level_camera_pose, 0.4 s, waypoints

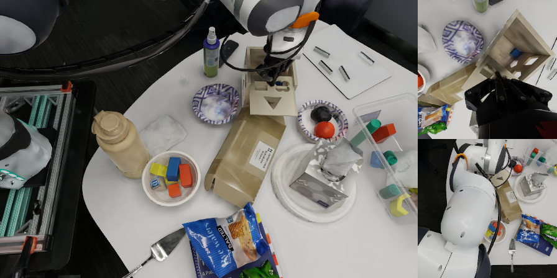R 176 595 478, 2 100 -2, 82 0 57, 0. Camera 739, 0 89 45, 100 0 0
R544649369502600498582500557000

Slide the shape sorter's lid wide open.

R540651365499600500581501559000
